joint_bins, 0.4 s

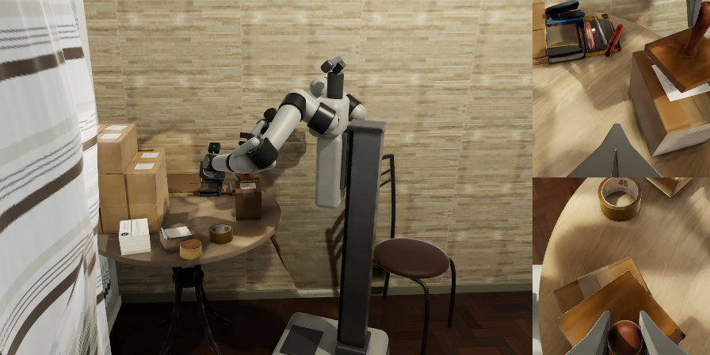R joints -30 72 -43 -130 26 20 -48, 418 -81 231, 2 70 -72, 100 -2 1, 20. L joints -30 60 -46 -110 36 4 -44, 484 60 226, 14 -87 -47, -99 -17 1, 0. Torso joints 686. Base. Camera -341 1728 883, 33 -88 -34, -94 -35 0

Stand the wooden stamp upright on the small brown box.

131 125 126 130 117 122 122 0 128 128 128 128 128 128 128 0 128 128 128 128
